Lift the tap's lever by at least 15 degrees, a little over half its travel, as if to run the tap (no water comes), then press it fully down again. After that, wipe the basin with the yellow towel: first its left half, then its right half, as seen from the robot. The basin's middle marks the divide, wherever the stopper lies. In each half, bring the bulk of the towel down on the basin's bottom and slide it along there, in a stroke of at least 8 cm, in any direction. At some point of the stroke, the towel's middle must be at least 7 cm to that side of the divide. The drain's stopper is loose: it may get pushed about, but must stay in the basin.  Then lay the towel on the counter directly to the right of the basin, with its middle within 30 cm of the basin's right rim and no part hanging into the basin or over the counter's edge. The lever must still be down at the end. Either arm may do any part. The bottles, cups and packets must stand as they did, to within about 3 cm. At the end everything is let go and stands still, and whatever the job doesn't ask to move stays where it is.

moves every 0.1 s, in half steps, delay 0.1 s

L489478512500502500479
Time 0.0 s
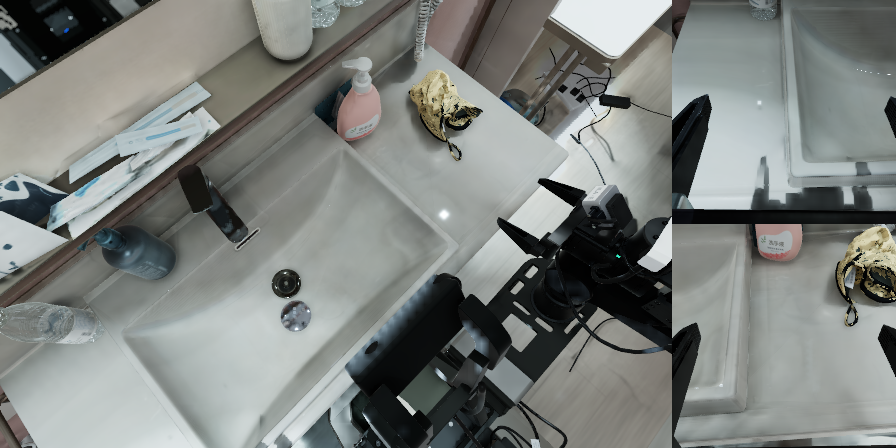C571 R578637308435529570575506566104 L455638197437530571575499566105

L481456523501504501479
L463428551503510503489
L448412570502510504500
L446418592501514501500
L445426599501510501500
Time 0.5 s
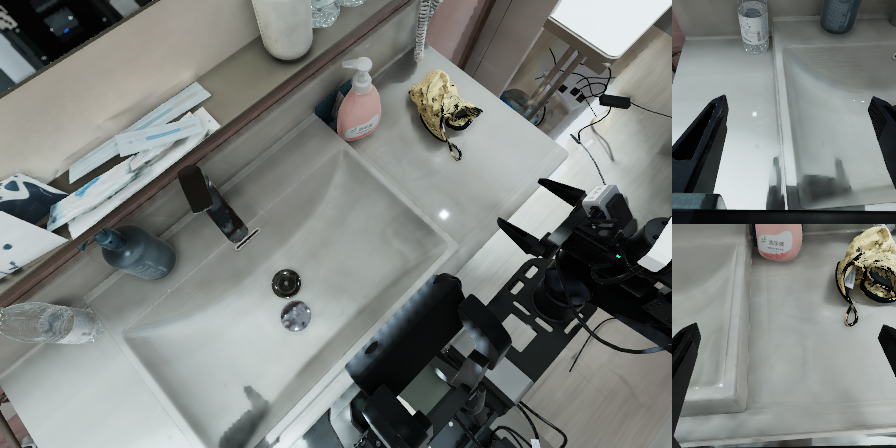C571 R578637308435529570575506566104 L447623208440528575578500562085

L453448612501510501500
L467458631503516500500
L475480635500514500500
L479486637500510503500
L496502636501510501500
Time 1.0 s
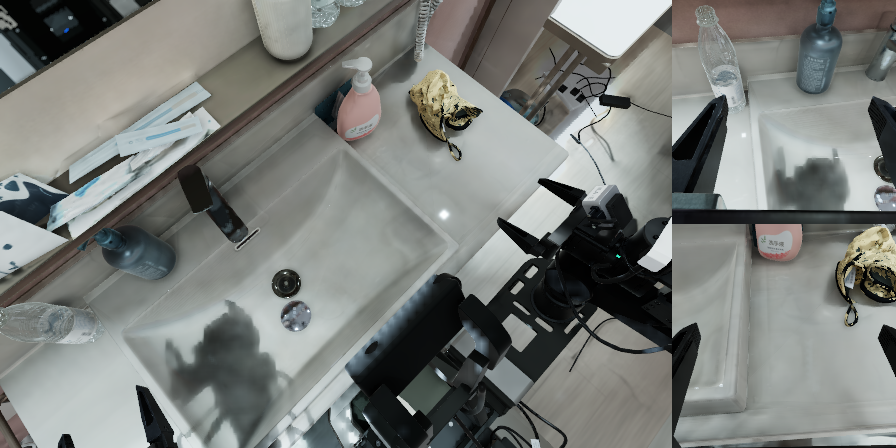C571 R578637308435529570575506566104 L436612240446525581583500555085

L507512638501510501500
L524528635501510501500
L535534632501510501500
L549546623500510500500
L556550618501510501500
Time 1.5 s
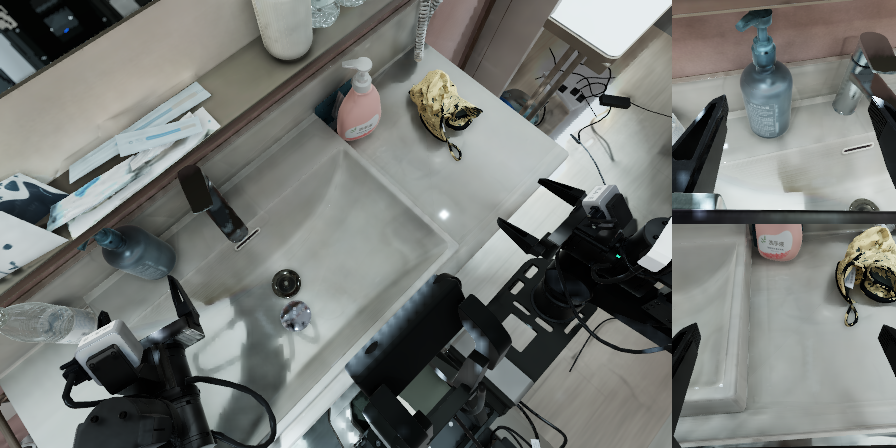C571 R578637308435529570575506566104 L440616269451523584587500550085

L564552601501508501500
L566554587501506501500
L550538561501506501500
L532526539
L512506517
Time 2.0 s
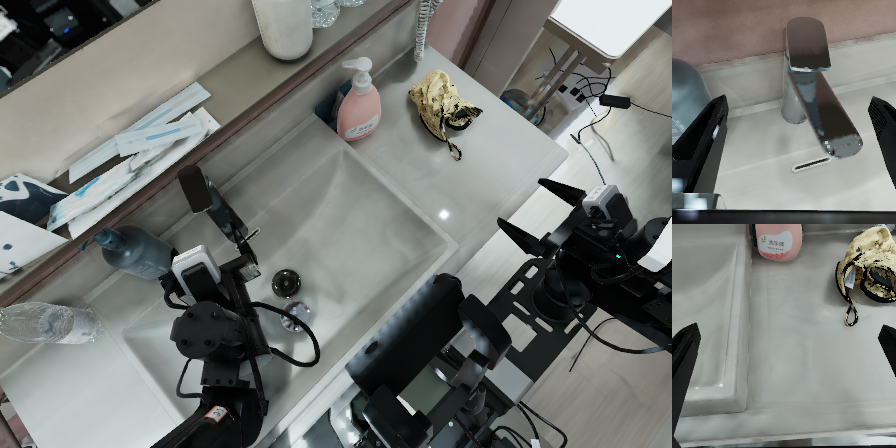C571 R578637308435529570575506566104 L454628290456522587589500545085

L506498505
hold
hold
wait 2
L496504510
L491508522
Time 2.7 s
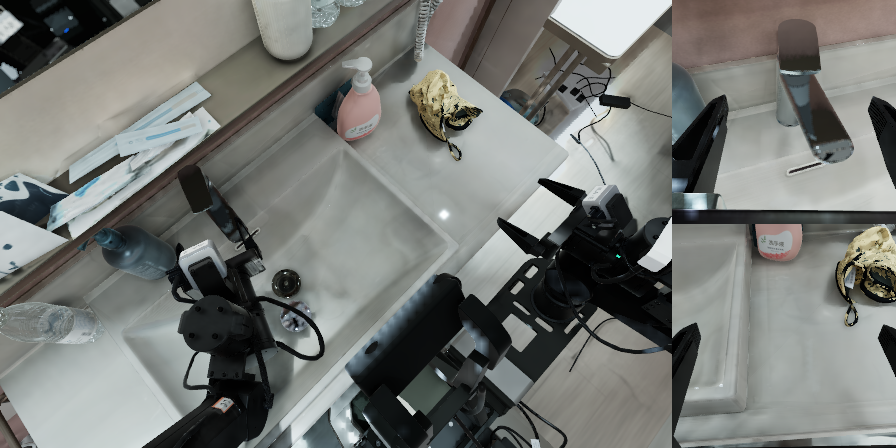C571 R578637308435529570575506566104 L455628292456521587589500545085

L483514539
L475518548
L473520549
L475518548
L477514539
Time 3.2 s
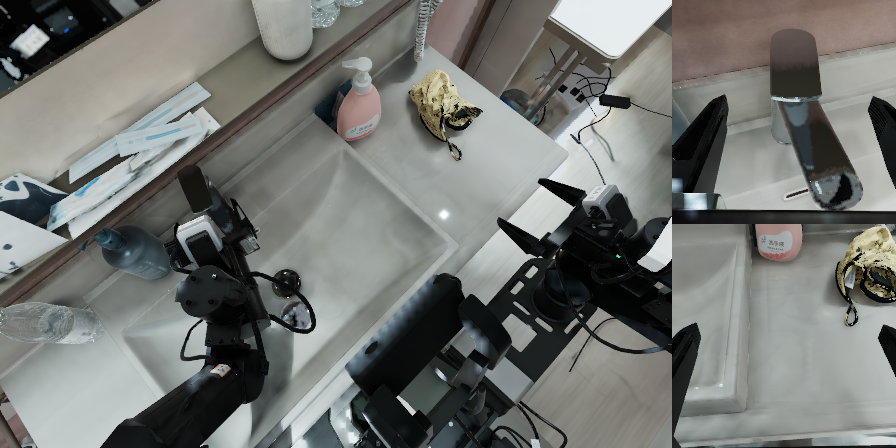C571 R578637308435529570575506566104 L451631302456520587589500545085

L481512532
L487506520
L491504513
L493502507
L494502503
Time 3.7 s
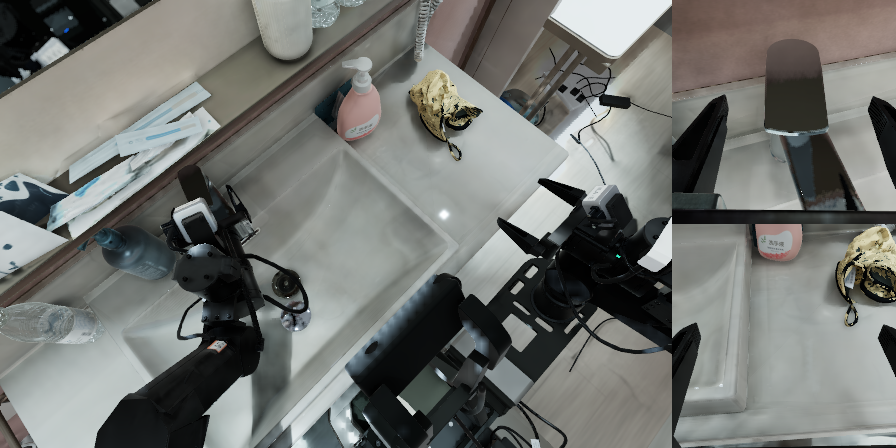C571 R578637308435529570575506566104 L449633307456520587589500545085

L497502500
L497502500
L497502500
L497502500
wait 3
L497500497500502500460
L497498497500502500460
L496498496500500500460
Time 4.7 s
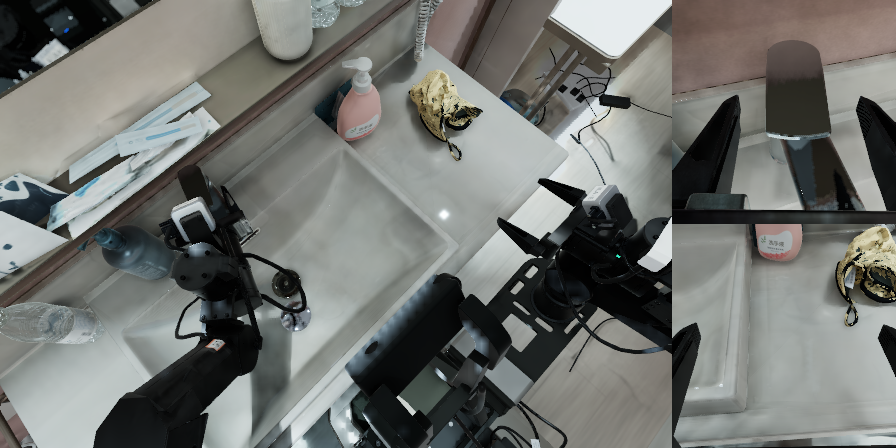C571 R578637308435529570575506566104 L448633308456520588590500545060

L499498499500500500471
L500498497500500500484
L500498497500500500486
L499492501487500493486
L496486504474500487486
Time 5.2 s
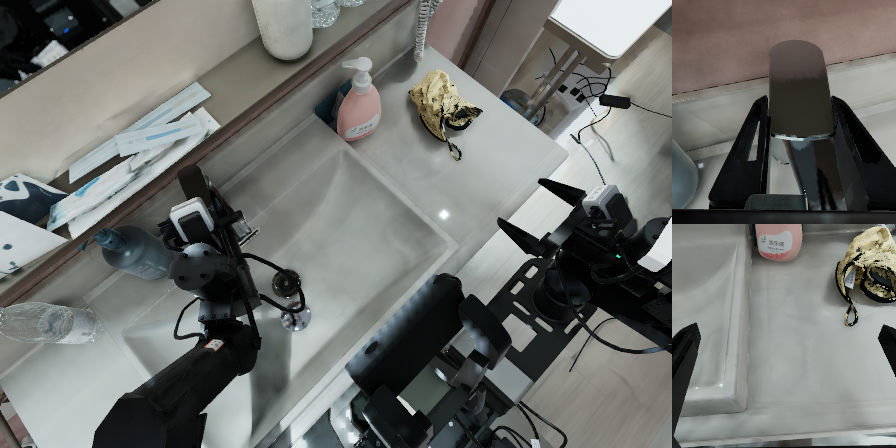C571 R578637308435529570575506566104 L448633308457522587590500544036

L497486506467500483490
L495482509468498484490
L495482509468498484490
L493482510470498485490
L495488506483498492490
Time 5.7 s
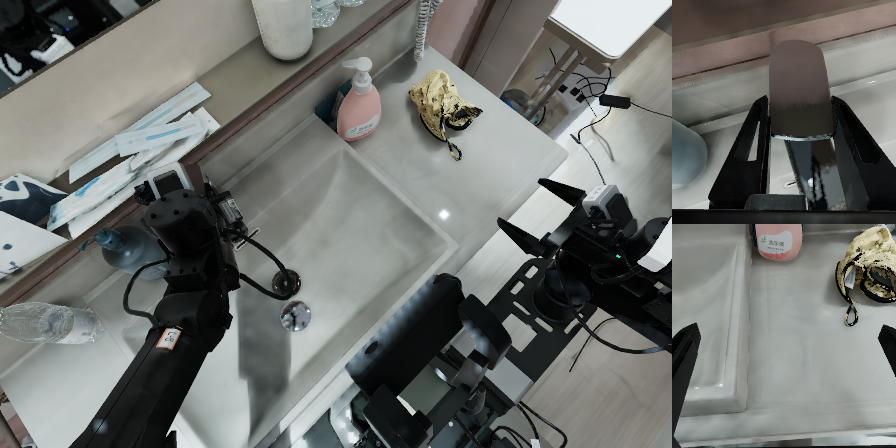C571 R578637308435529570575506566104 L447630310462551577590500544036

L497492503494498497490
L499496501
hold
hold
hold
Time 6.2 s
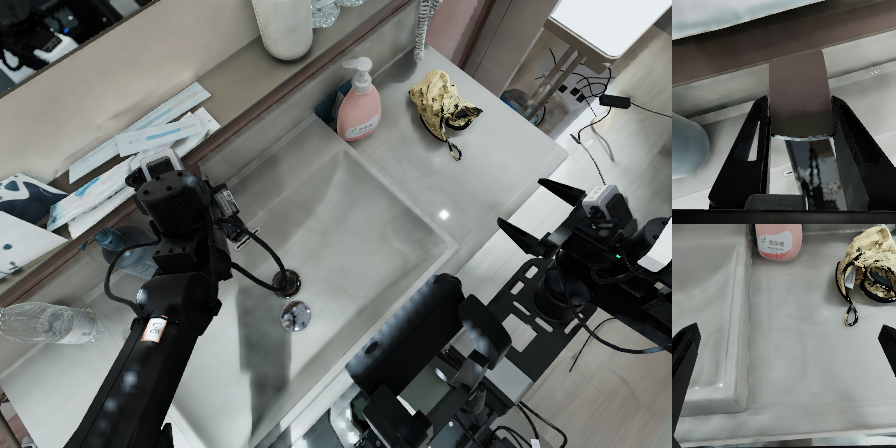C571 R578637308435529570575506566104 L446630310464556574590500544036

R491480513494502492500 L500500497510498507490
R484460526491506483500 L503504494520500511490
R464444559482510472500 L504506493526500513490
R450444588473512464500 L504510493524500512490
R443466611466512463500 L504510493522500512490
R439486626464512466500 L504510493520502511490
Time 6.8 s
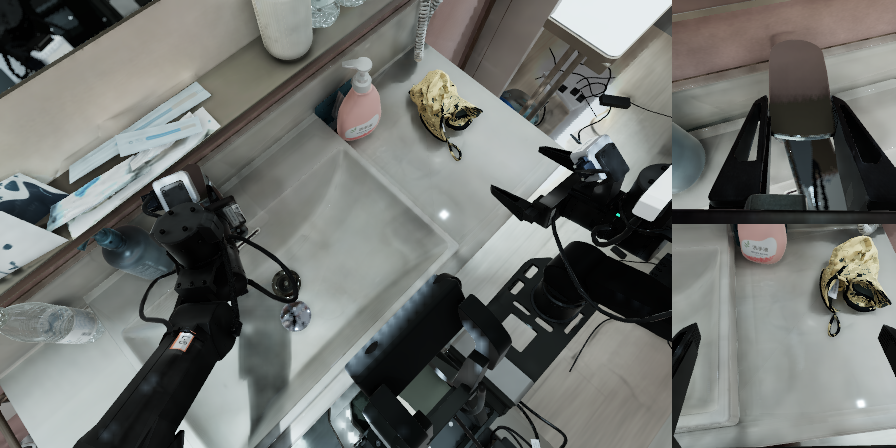C571 R572625318445545570579501562104 L447632309459540582589500545036

R455516644464518469500 L503508494519502509490
R457534646465514473500 L503508494517500508490
R471558642467514477500 L503506494514500508490
R480570635467512480500 L501504496513502507490
R496584625468512484500 L501504496511502505490
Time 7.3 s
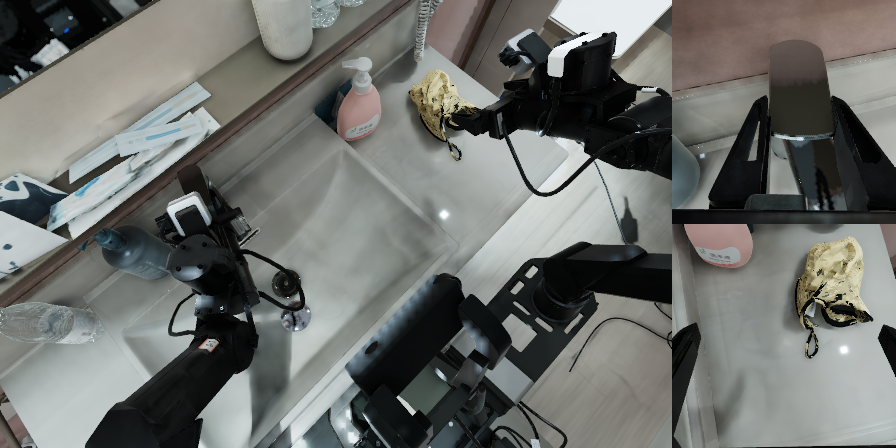C571 R562626349463569562585498553104 L448633308456524587589500545036

R504588622471512487500 L501504496511500505490
R516592606473512488500 L501504496511500505490
R519590594476510491500 L501506496510500504490
R518572566483506492500 L501506496509500505490
R513552542489504495500 L503508494507500504490
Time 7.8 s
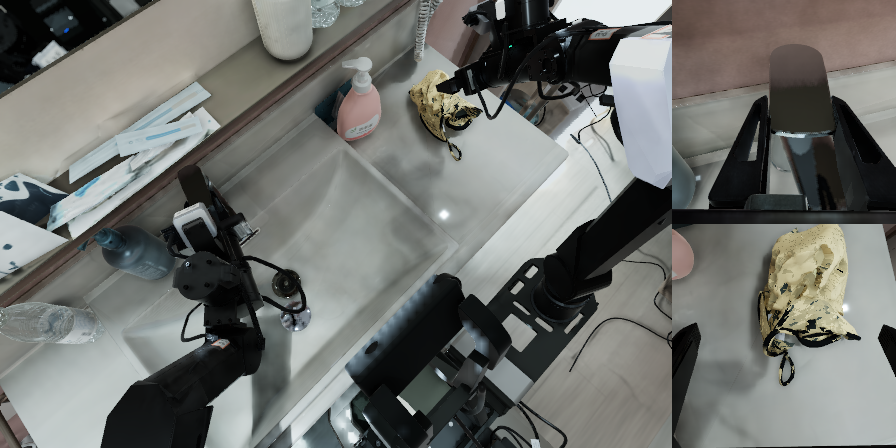C571 R564643374474583550589499546104 L448634308456513589589499545036

R506528520493502499500 L503508494
R503510508 L503508494
R501504501 L501508496
L501508496
L503508494
L503508494
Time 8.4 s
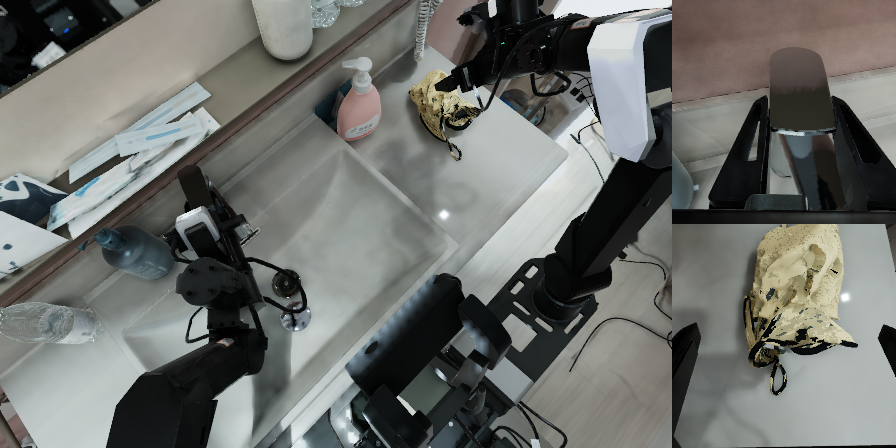C571 R565648378476585547589500545104 L448633308455510589589499545036

L501508496
L500508494
L501508496
L501508496
L501508496
L500508494
L500508494
R500510508 L501508496497500500530
R498520517500502500500 L501508496497500500530
R498538528499504499500 L513496477496502499521
